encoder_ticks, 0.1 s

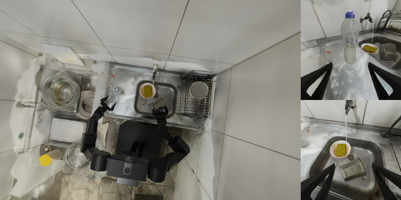R joints -19 35 43 -116 -31 -34 50, 447 -160 151, 79 22 -57, 26 -96 0, 91. L joints -2 -33 1 95 35 -28 -18, 438 281 124, 84 -48 -26, -50 -87 0, 91. Camera 410 -85 1566, 6 1 -100, 16 -99 0
1831,2447,2534,731,1699,1659,2620,91,2024,1667,2057,3131,2444,1728,1843,91

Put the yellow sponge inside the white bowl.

done
